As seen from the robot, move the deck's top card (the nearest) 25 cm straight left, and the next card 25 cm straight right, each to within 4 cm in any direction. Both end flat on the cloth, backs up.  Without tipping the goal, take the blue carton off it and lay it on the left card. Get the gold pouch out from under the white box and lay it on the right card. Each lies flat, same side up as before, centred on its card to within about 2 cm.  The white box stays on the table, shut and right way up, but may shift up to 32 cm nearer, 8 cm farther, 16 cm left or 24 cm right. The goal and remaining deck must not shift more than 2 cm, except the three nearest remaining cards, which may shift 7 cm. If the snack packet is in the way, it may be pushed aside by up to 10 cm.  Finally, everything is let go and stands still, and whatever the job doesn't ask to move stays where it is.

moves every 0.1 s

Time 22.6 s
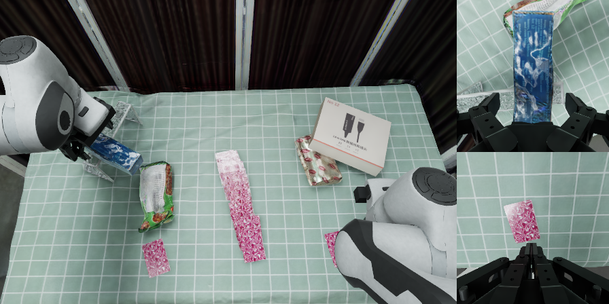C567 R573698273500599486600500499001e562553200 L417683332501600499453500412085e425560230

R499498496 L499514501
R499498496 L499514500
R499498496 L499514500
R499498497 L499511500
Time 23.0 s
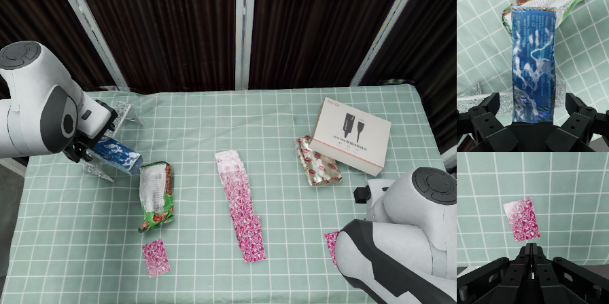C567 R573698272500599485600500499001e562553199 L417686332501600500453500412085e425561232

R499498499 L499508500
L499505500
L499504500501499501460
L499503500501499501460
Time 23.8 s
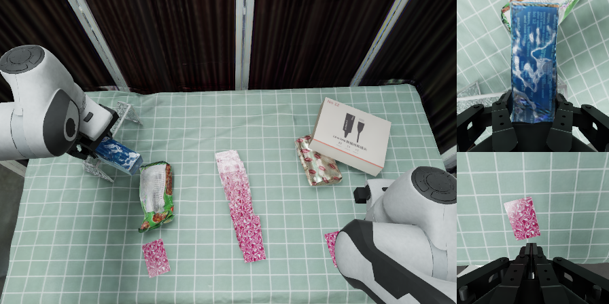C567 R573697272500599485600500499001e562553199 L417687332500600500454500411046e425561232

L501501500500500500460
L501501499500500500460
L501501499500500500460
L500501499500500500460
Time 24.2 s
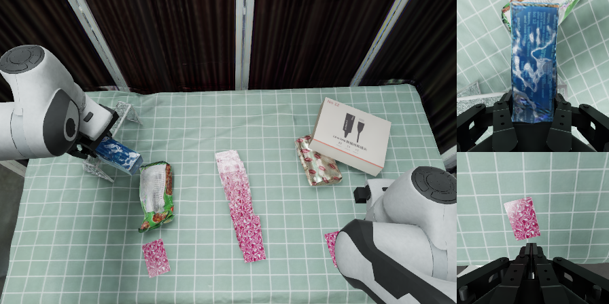C567 R573697272500599485600500499001e562553199 L417687332500600500454500411045e425561232

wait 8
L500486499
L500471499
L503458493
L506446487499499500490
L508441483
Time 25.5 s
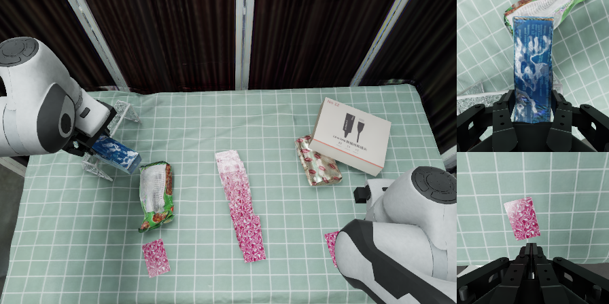C567 R573697272500599485600500499001e562553199 L418680332499600501454501411043e426559228

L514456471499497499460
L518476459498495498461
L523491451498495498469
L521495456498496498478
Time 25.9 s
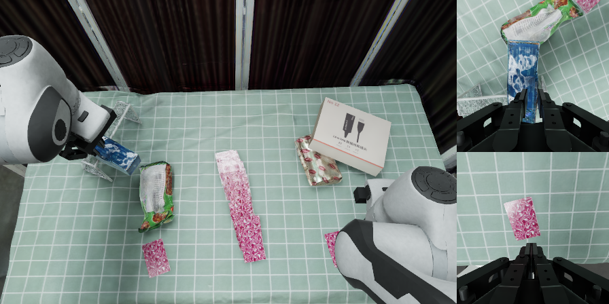C567 R573697272500599485600500499001e562553199 L422674323499600500457499410011e428556219

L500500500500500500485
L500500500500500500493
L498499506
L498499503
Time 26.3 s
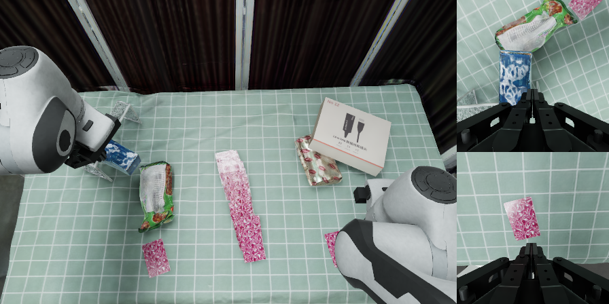C567 R573698272500599485600500499001e562553199 L423675320499600499457499409002e429555216

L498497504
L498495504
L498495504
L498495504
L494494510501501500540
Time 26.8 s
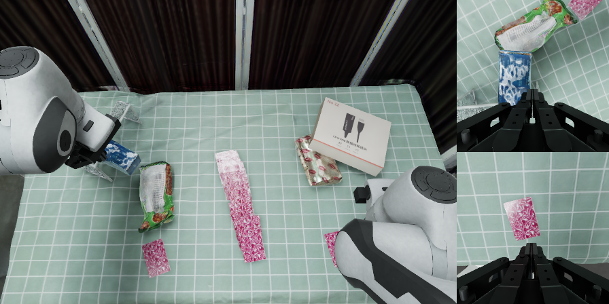C567 R573698272500599485600500499001e562553199 L423675320499600499458499409003e428555217

L491494516501501500540
L488495521500502499540
L487498523500503499540
L486500524499504499540
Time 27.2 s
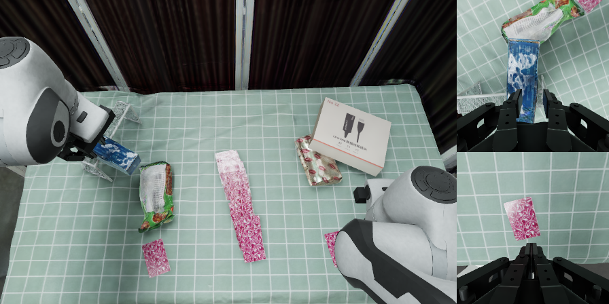C567 R573698272500599485600500499001e562553199 L420673325499600501458501409029e428556218

L486501524498504499540
L487505523498505499540
L487510521498505499540
L491518514498504499532
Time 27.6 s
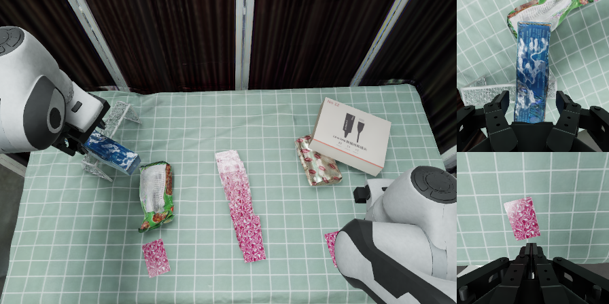C567 R573698272500599485600500499001e562553199 L417675331500600502456501410065e426558225

L494523509498503499524
L496524506498503499516
L497520505499503500507
L497516504499503500500
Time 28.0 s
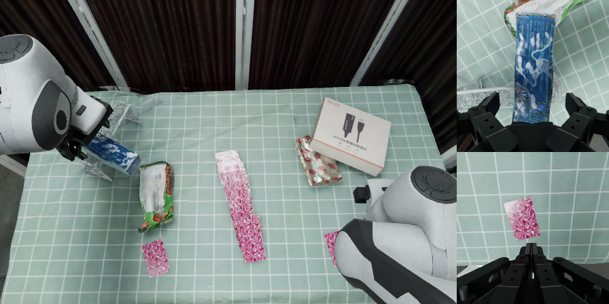C567 R573698272500599485600500499001e562553199 L416682332500600500456500410085e425560229

L497512504
L497510504
L497509504
L497510504
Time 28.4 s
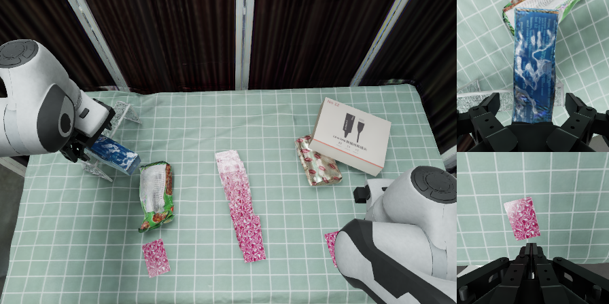C567 R573698272500599485600500499001e562553199 L416685332500600500456500410085e425561231

L497510503
L497509503
L497506502
L497503502
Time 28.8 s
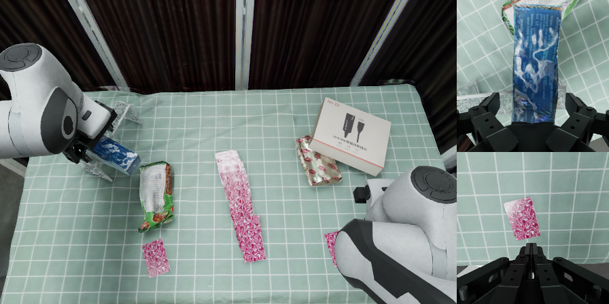C567 R573698272500599485600500499001e562553199 L416687333500600499456500410085e424562233

L497501502501502500460
L497500502501502500460
L497500502500502500460
L498501501500502500460
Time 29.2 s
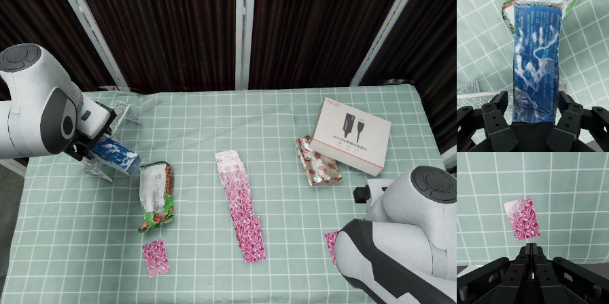C567 R573698272500599485600500499001e562553199 L416687333500600500455500411060e424562233

L499501500500502500460
L500500501500501500460
L500501500500501500460
L500501500500500500460
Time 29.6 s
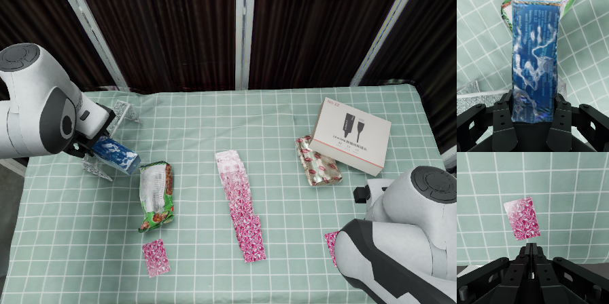C567 R573698272500599485600500499001e562553199 L415687333500600500454500411044e424562233

L500501500500500500460
L500501500500500500460
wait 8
L500486500
L500472500
L503458494
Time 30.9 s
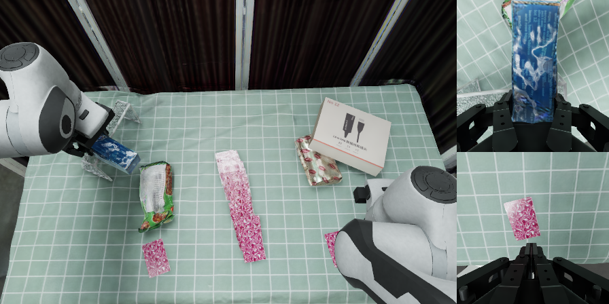C567 R573698272500599485600500499001e562553199 L415687334500600501454501411044e424562233

L507446487499499500490
L510441480
L517454468499497499490
L522470457499495499490
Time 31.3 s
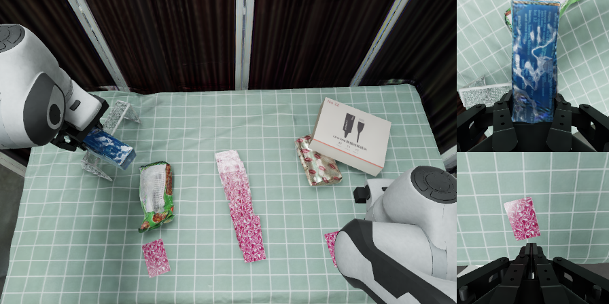C567 R573698272500599485600500499001e562553199 L416675331499600501454500411044e426558225

L527485447499493498490
L525492451499493498490
L526495451500493498490
L526495452501493499490
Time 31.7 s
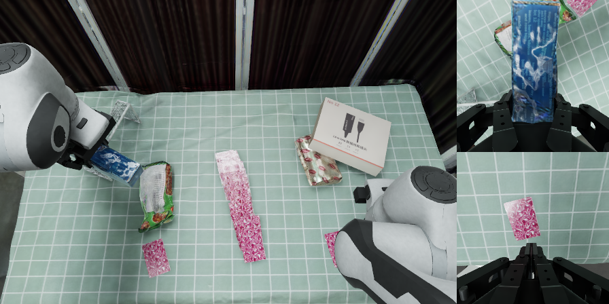C567 R573698272500599485600500499001e562553199 L422675320500600498457499410044e428555216

L528497450501492499490
L524495457502493499490
R498499507501499499540 L523498457502493499490
R495498514502498497540 L523501456502493499490
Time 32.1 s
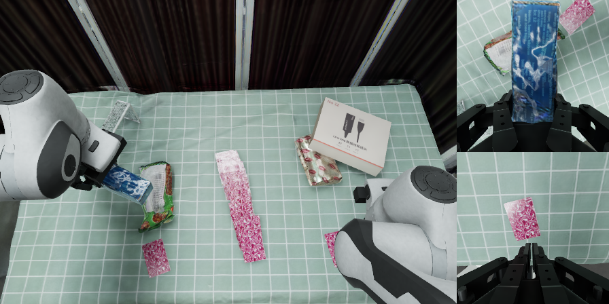C567 R573697272500599485600500499008e562553199 L428677309500600498460498408044e430554208

R493498520502497496540 L524505452502492499490
R493499519502498496540 L521503459502493499490
R492500525502497494540 L521506459502493500490
R491500532503496493540 L521509459502493500490
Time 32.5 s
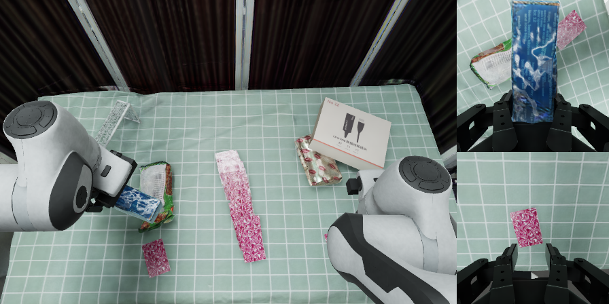C567 R570696278503599487600497503042e561553201 L433681299501600498463498407044e432553202

R489500539504495491540 L522513457502492500490
R491501534503496492539 L519510463502493499490
R490503535503496492531 L518512463502493499490
R490504537504496492522 L518514463503493500490
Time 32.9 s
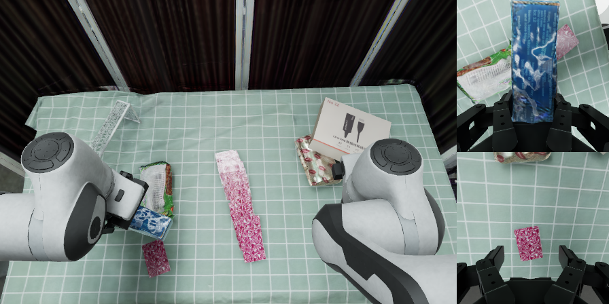C567 R567694287511599491599490508075e559553207 L438688289502600497466498406044e433553198

R489504541504495491514 L519517460503493500490
R491504535503496493506 L517513466502494500490
R490505536503496493500 L516515466502493500490
R490506539504496492500 L516517467502493500490
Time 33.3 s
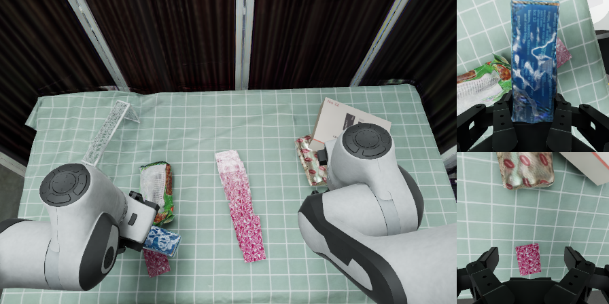C567 R563694297518598495598483512085e556554214 L443694280502600498469499405044e433553196

R489507543505495491500 L517522464502492500490
R490507536504496493500 L514517470502493500490
R489508537504496493500 L511522476501494500490
R490509536504496493500 L508525484501495500490
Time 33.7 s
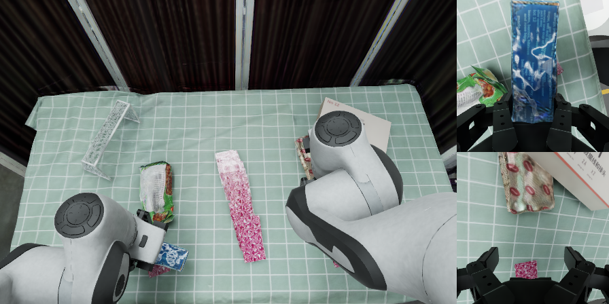C567 R560694306524597499596476516085e554556220 L446700273502600499472500404044e434553196

R490508536504496493500 L507527488501495500490
R490508533504497494500 L507527489500496500490
R493508526503498496500 L506520491500496500490
R495507521502498497500 L505517494500496500490
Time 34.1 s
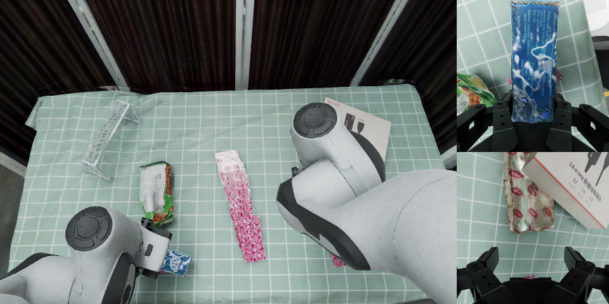C567 R557696315530595504593470520085e551558227 L447708270502600500473500404044e435553206

R497506517502499497500 L504514497500496500490
R498505515502499497500 L503512498500497500490
R498504514502499498500 L503511499500497500490
R497504512502499498500 L502510500
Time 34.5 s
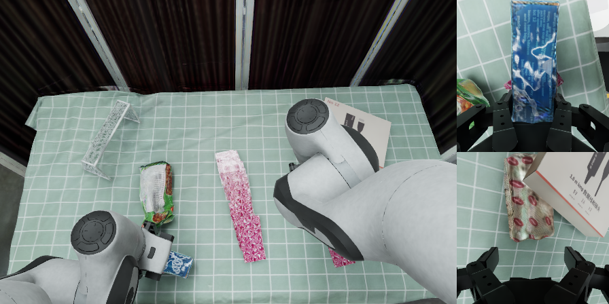C567 R556696319532595505592468521085e550559229 L448712269502600500473500404044e435555212

R497504512502499498500 L502509500500497500490
R497504511502499498500 L502509501500497500490
R498504510 L502506502500497500490
R499503508 L501503503500497500490
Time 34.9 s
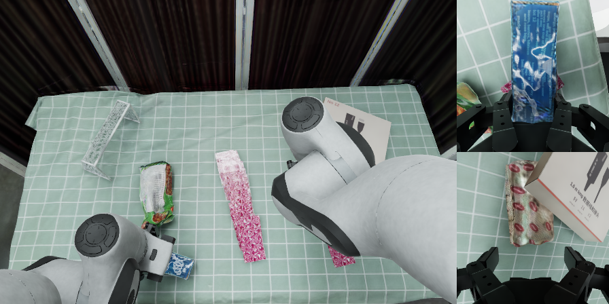C567 R555696320533594506592467522085e549560231 L448715268502600499473500404044e435556217

R499503506 L501501503500497500490
R500503504 L501499503500497500490
R500503503 L501498503500497501490
R500503503 L501498502501497501490
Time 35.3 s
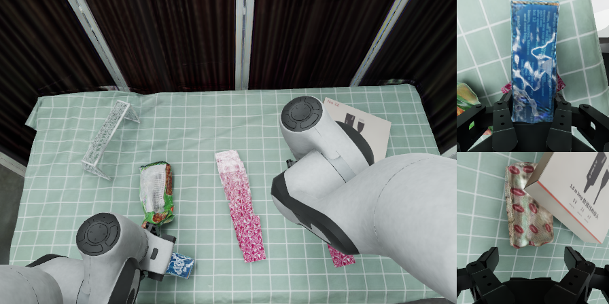C567 R555697321533594507592466522085e549560231 L448716269502600499473500404044e435556218

R500502503 L500498502
R500502503
R500501502
hold
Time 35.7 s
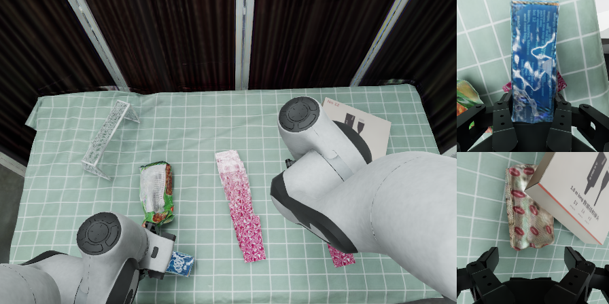C567 R555697322534594507591466521085e549561232 L448716269502600500476500403044e435556218

hold
hold
hold
hold
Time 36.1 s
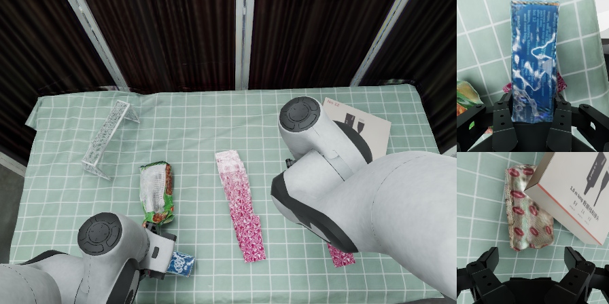C567 R555697322533594507592466521085e549561232 L448716269502600500476500403044e435556218

hold
hold
hold
R504512498500497500500 L500499499500500500528
